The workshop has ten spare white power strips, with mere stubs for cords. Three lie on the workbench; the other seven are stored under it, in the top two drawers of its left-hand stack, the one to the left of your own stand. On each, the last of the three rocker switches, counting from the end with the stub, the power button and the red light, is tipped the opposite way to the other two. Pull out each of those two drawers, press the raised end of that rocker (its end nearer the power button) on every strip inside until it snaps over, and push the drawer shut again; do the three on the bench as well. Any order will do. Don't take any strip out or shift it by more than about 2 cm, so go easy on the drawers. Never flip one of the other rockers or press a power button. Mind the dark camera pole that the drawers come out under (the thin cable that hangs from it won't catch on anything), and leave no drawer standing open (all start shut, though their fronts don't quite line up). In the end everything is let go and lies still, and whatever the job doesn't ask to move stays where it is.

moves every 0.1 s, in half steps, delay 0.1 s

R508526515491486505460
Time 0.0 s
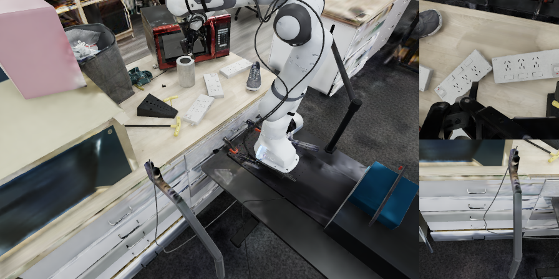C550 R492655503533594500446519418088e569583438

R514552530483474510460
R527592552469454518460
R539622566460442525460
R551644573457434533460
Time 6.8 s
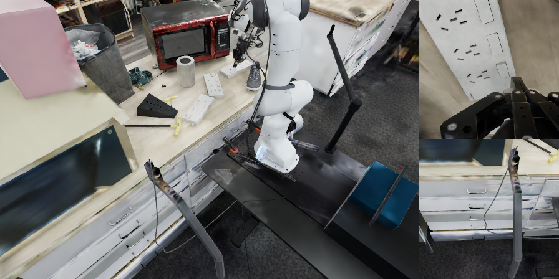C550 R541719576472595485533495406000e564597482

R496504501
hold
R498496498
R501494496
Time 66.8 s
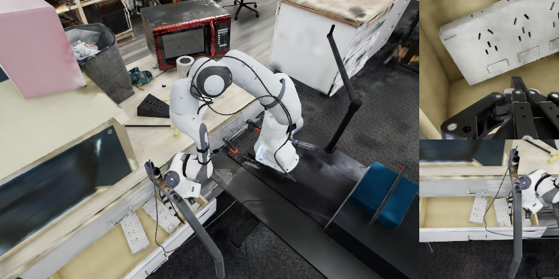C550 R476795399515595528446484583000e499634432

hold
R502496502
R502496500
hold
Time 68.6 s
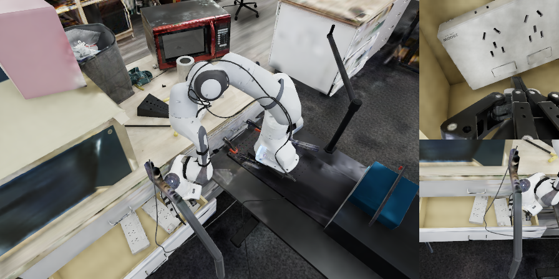C550 R478801399518594528446486583000e497639433

R484534496499498506500
R485532494499500508500
R485530494499498508500
R485530492499500508500
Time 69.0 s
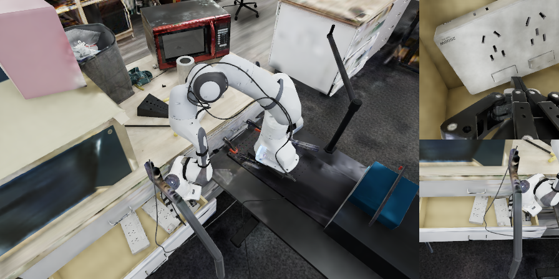C550 R478802400518594528446486583000e497640433

R485510492499500508500
R485490492499500508500
R485466492499500508500
R485442494499500508500
R488444496499500506500
R496454501
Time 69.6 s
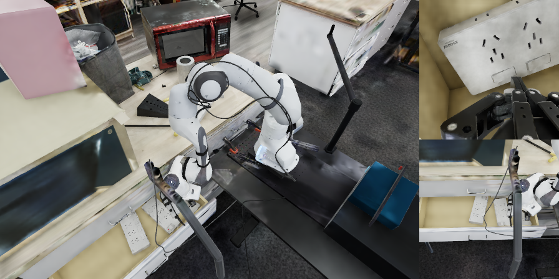C550 R476799398516595527446486583000e498638433

R503470508
R507482509
R507488507
R505490507
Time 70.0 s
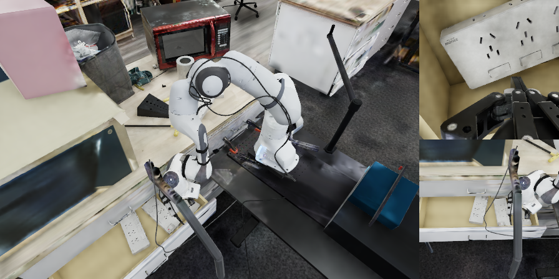C550 R476797398516595527446485583000e499635433

R503488505
R501490504
R500492502
hold
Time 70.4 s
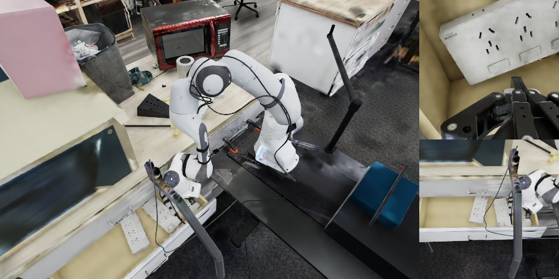C550 R476795399515595527446485583000e499634434

hold
hold
R500504498
R498504498
R498504498
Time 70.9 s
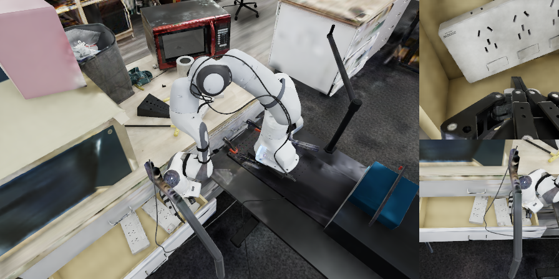C550 R476795399515595527446485583000e499633433

R498504498
R498504498
R498504498
R498504498
R495486475495520507500
R495466451490540513500
R500436427485568518500
R507408416483588522500
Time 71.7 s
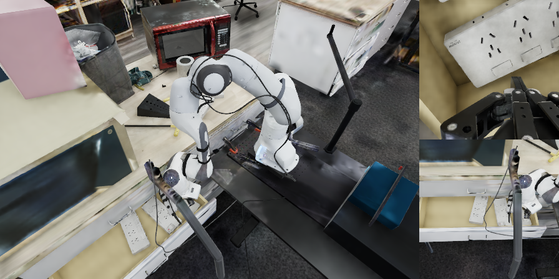C550 R476793393515596522462486591000e500631434

R516394427483602520500
R522390444483610518500
R521410465483614510500
R519432478481616506500
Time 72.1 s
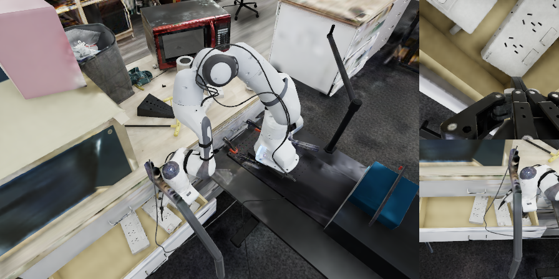C550 R477780381513599505516493598000e504623435

R516500488482598500500
R513560492482578496500
R511590493487546494500
R510604489489524492500
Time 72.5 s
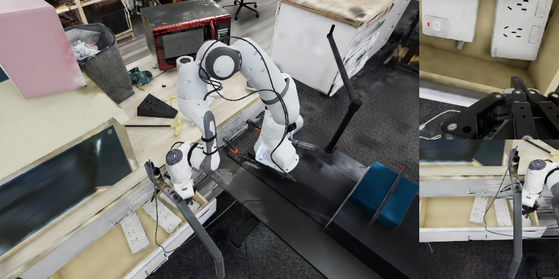C550 R479781381512599491556500583000e505622437

R507582481493510495500
R500554474
R496530471
R496514473
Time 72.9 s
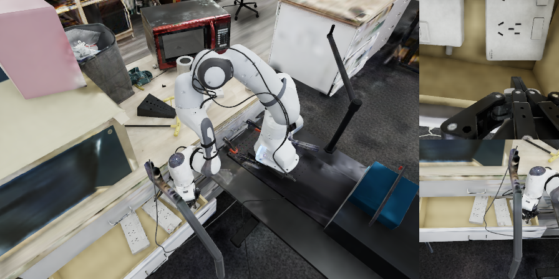C550 R482790380516598488560500580000e501629437

R497508475
R499508478
R505508476
R510508473
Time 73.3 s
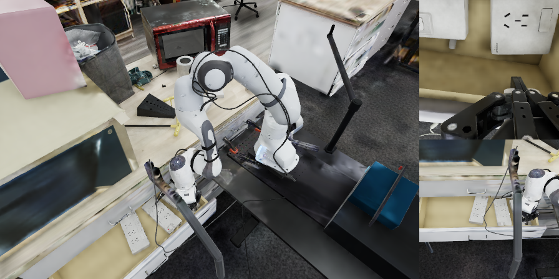C550 R483790377515598488561500579000e501630435

R526506457496498501500
R540506443
R559504425494496497500
R575504411492496497500
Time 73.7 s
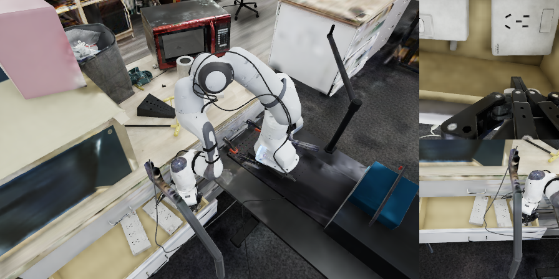C550 R485790374515598488561500579000e501630432

R586504403492496497500
R591504395492498497500
R591504395492498497500
R588504399492496497500
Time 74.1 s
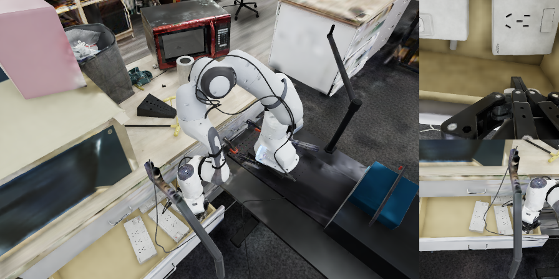C550 R495790364517598487561500579000e502631424

R577504412494496497500
R565504424494498497500
R551504440
R539504453
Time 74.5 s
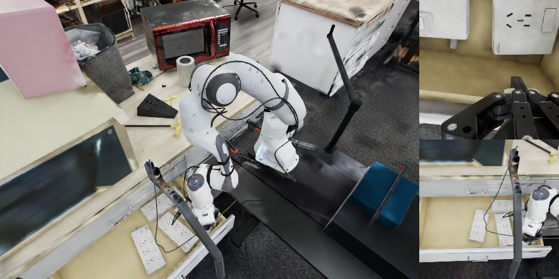C550 R505790353518597487560500580000e503631416

R524504469
R515504478
R506470489
R501436496496498501500
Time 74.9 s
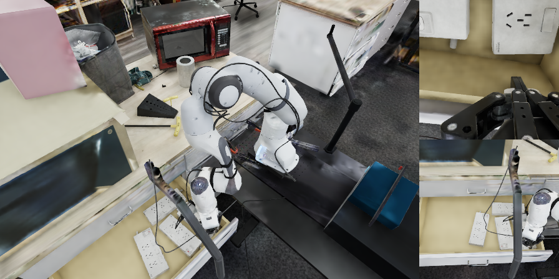C550 R507790351518597486560500580000e504630415

R457418520503500508500e526428544
R415406549512500516500
R371442575523502521500
R345482586529504524500
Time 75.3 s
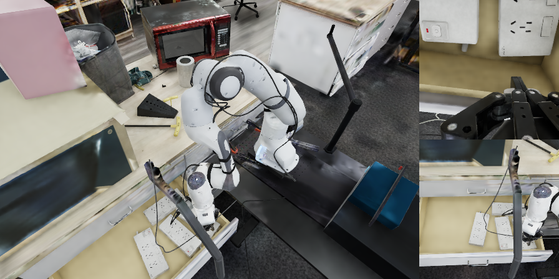C550 R497781354513598488562501578000e506625418

R335520585533504525500
R328550576535506527500
R324564563538506529500
R322570550540508534500
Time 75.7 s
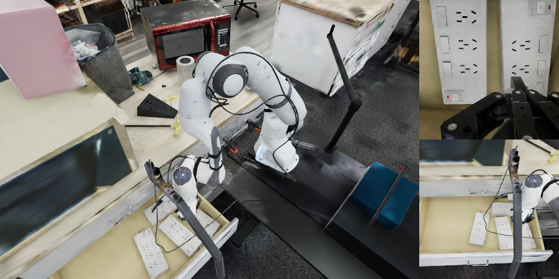C550 R473783369500600503567498574000e508624416

R321572542540510536500
R321574542541510538500
R344566535536508535500
R367558528532506531500
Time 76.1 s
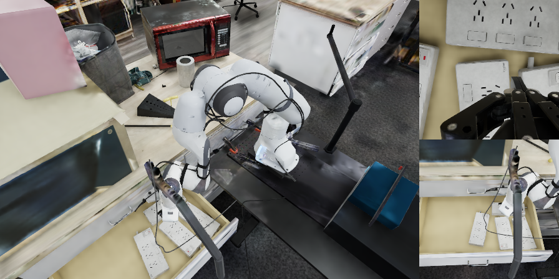C550 R449790376484596522572496569000e507632406

R413544516521502521500
R447532507514500514500
R469522504509498507500
R481516506507498505500e492524499
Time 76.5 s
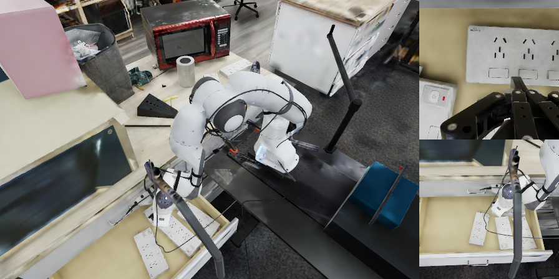C550 R440794377478593528574497567000e507639400

R485512506508498503500
R489512505506498503500
R494514501
R498512498
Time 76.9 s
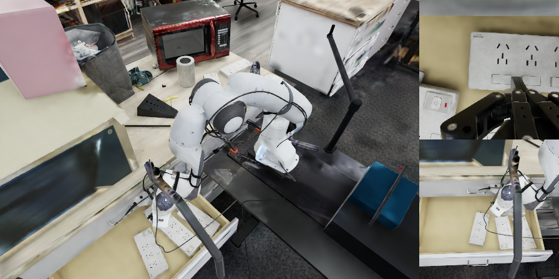C550 R438794378476592531573497568000e506641400

R500508498
hold
hold
hold
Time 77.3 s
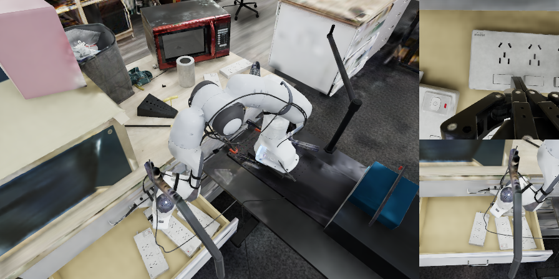C550 R438796378476592531573496568000e506642400

hold
hold
hold
R504498501
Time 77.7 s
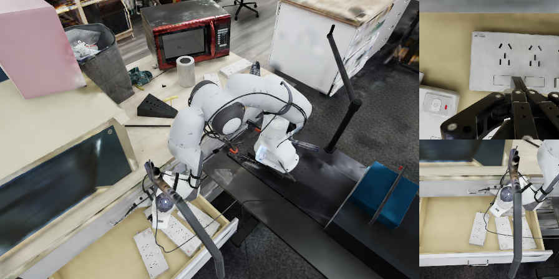C550 R438796378476592531573497568000e505642401

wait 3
R498502514502500502500
R495506525
R495510524
R497516520
R499526510
R499534504
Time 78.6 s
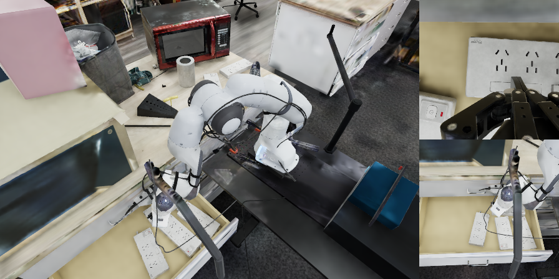C550 R437796381476591532573496568000e505643401

R498538500
R492538497
R489538494
R487536494
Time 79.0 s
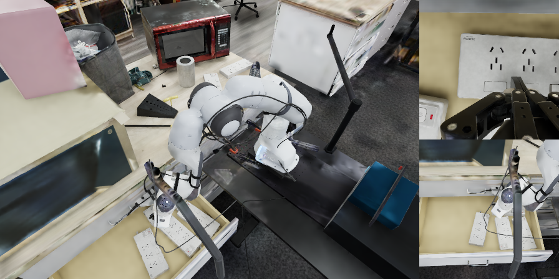C550 R439800382477591533574494568000e505645401

R485536494
R485534494
R485530492
R487530492
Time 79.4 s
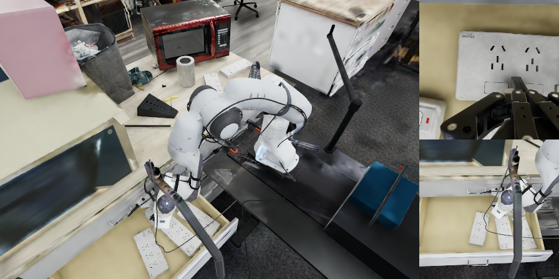C550 R438802382477591533574495567000e504647400

R489532492
R489532492
R489512494
R489492494
R491468495
R491444495
R505436475489522509500
R526436459480546511500
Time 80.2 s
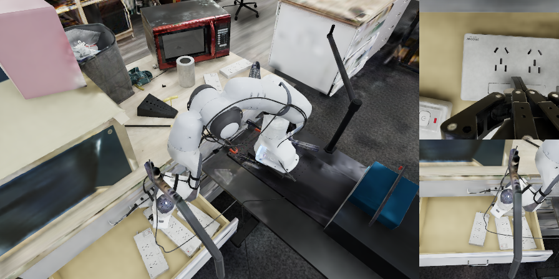C550 R436799381475591532575497566000e505645400

R551452440472572512500
R565470426466586514500
R562484432468580512500
R552492443472568510500
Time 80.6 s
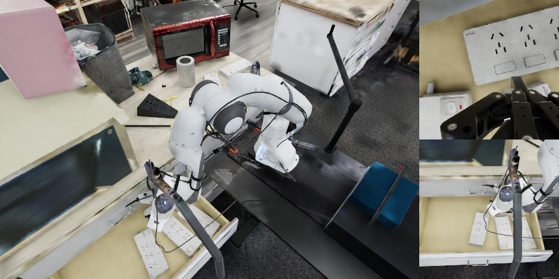C550 R442794371479594527593511534000e507641399

R533494468481544506500
R518494486487526504500e504488501
R508492499492514501500
R506490501494508501500
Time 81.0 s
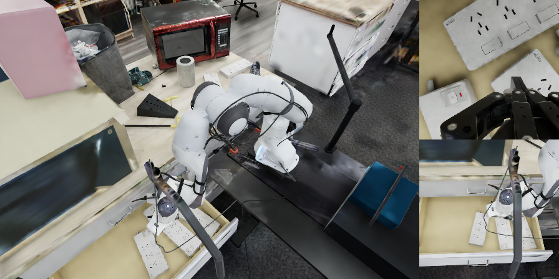C550 R445794367481595525597515517000e508640397

R506490501494504499500
R506490501
R506492501
R506492501
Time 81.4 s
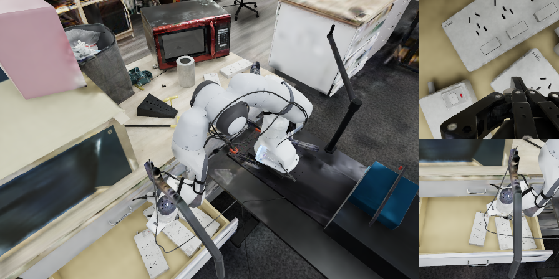C550 R446794367482595523598515515000e508639398

R504496501
hold
hold
hold
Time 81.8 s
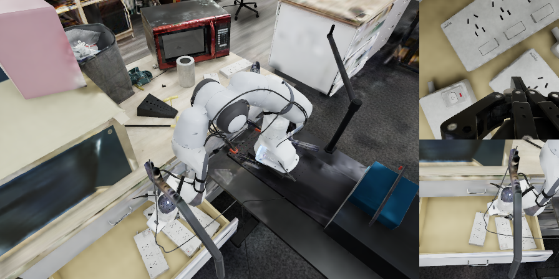C550 R446793367482596523598515515000e508638398

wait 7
R484504514507480507500
R472504528512460514500
R453506550522432519500
R445510565527412522500
